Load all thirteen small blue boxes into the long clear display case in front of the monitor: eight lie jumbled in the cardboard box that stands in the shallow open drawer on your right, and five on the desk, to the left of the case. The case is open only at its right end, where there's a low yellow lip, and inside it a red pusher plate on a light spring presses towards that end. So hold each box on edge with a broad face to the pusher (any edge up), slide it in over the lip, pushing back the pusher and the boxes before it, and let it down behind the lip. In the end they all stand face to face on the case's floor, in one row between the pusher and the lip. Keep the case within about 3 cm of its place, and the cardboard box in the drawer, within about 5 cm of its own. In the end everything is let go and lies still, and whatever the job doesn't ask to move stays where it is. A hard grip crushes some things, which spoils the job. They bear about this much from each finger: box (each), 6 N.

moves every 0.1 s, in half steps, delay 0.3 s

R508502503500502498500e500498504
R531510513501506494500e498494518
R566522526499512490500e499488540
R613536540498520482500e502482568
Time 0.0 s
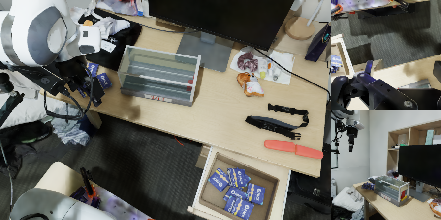C565 R447674341508598479421519558087e430592236

R656554548496528476500e508478597
R692570551494534473500e522474622
R721584545492536471500e542476640
R742596535492536471500e567480650
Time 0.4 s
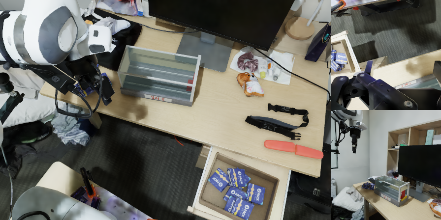C565 R460677344513597479427524564087e430591243

R757610520494536473500e595488651
R761624502496534478500e624498643
R683592502497524488500e602504601
R678602487499522490500e621514587
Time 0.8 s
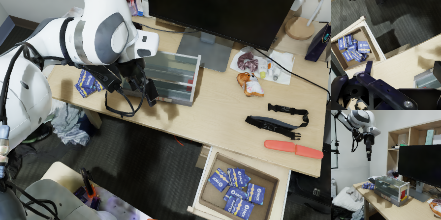C565 R495690348524593473444536575087e437588260

R685614472505522490500e639524568
R707638448509524491500e664536552
R712664422514526497500e688550530
R653628443512520499500e651544515
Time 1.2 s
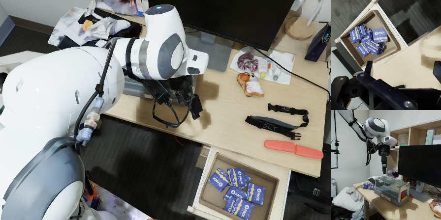C565 R526707344526591469457540581087e454589274

R644638436520522502500e666556486
R632644433526522504500e668566458
R621650428534524505500e666576434
R605648429538524507500e658584413
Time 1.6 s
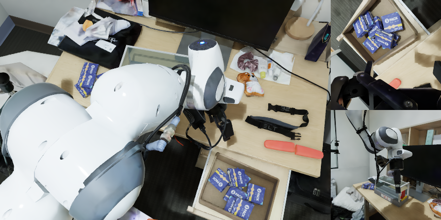C565 R551727332524592470466537587087e474595277

R584634437541524508500e639588398
R567614450542524506500e614586391
R551590464540522503500e590580393
R540568477536520501500e564570405
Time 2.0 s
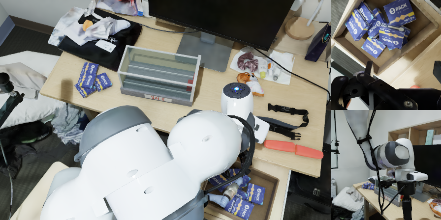C565 R568748318519597482476522595087e495604268

R529546488528516500500e545556424
R520526498520510500500e527538448
R513510507512506499500e515522471
R509500511506504499500
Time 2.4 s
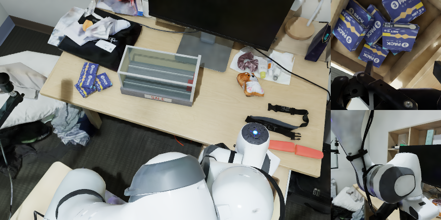C565 R573760311516599496484506599087e507614255

R507494511
R505492506
R504492500
R504494498
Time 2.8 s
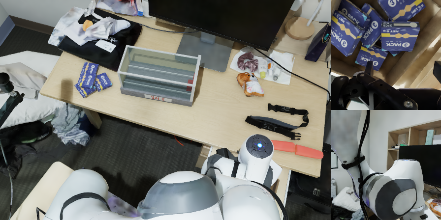C565 R575764310514599502487500599087e510618250

R504494496
R502496496
R500496496
hold
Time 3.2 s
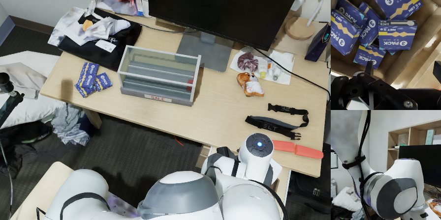C565 R575763311515599503488499599087e510618250

hold
hold
hold
R494530497
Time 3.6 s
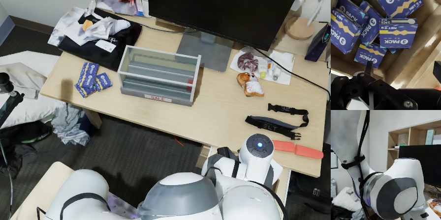C565 R576763311516599503488499599087e510618250

R492556497500500498500
R492564497
R494574503
R499570506
R505564508
R507556509
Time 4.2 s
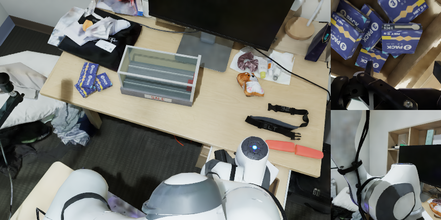C565 R573769310516599502488500599087e512621250

R509546509
R509540507
R507534507
R508532505
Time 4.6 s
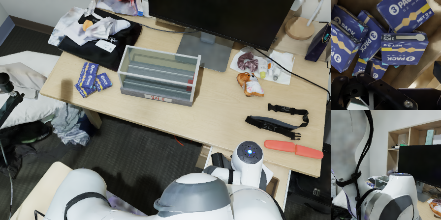C565 R573776310516599502489499599087e516626251

R506532505
R506526505
R506524505
R506524505
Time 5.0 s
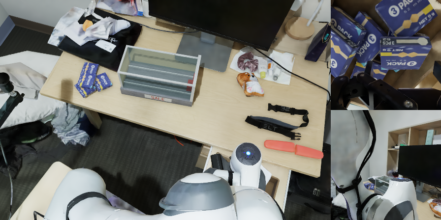C565 R573779310516599503489499599087e517629252

R506520505
R506518505
R506514505
R506512505
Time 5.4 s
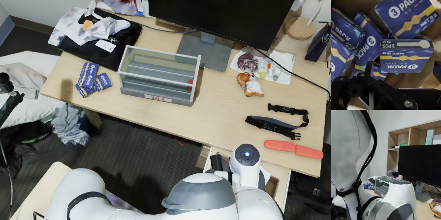C565 R573781310516599503489499599087e518630252

R506512503
R506512503
R506510503
R504508502
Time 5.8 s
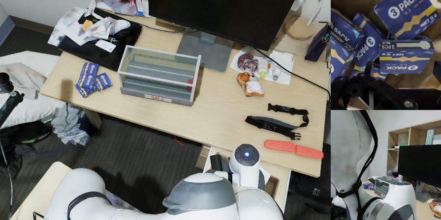C565 R573782310516599503489499599087e519631252

R502504502
hold
hold
hold
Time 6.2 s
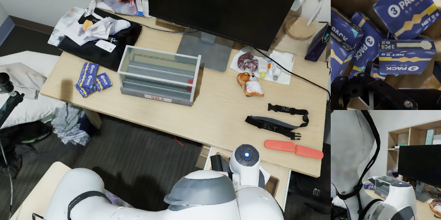C565 R573783311516599503488499599087e519631253

hold
R498498498500500498478
R498498498500500498478
R498498498498500500481
R498498500498500500491
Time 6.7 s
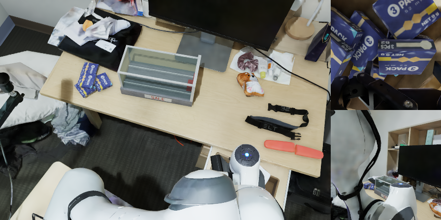C565 R574783311517599503488499599086e519632254

hold
hold
hold
R500498498
